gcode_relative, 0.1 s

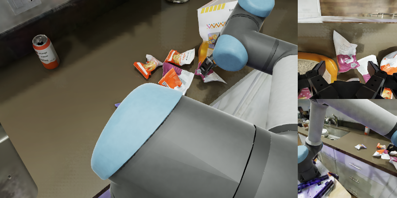R 503 -437 83, 18 3 -98, -18 98 0, 85. Camera 137 1 746, 46 -24 -85, -48 -88 -1

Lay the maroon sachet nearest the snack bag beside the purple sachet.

G91 G1 X1.0 Y1.0 Z-5.5 A-0.2 B-0.2 C-0.2 S84.7
